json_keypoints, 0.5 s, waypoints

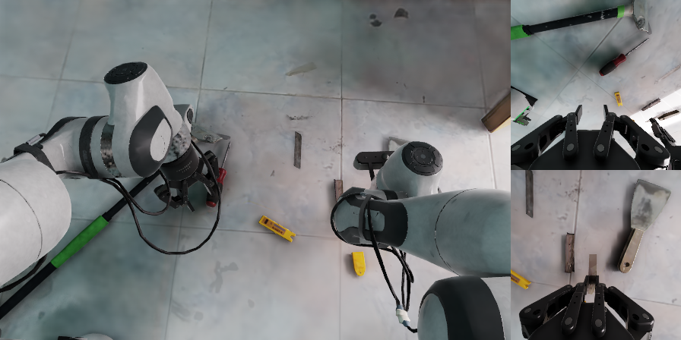R 390 -300 46, 1 1 -100, 12 -99 -1, 18. L 354 89 177, -26 -25 -93, 68 -73 1, 50. Camera 75 -49 1090, 36 3 -93, 8 -100 0
{"right": {"points": [388.3, -301.5, 165.5, 387.7, -281.6, 45.7, 392.2, -319.1, 45.4]}, "left": {"points": [385.5, 119.6, 288.6, 377.7, 63.7, 177.1, 330.3, 114.9, 176.6]}}

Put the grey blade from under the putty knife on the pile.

{"right": {"points": [422.2, -238.0, 161.8, 420.6, -219.7, 41.8, 423.3, -256.8, 41.9]}, "left": {"points": [402.4, 68.7, 217.7, 391.1, -6.9, 118.9, 334.4, 33.7, 118.9]}}
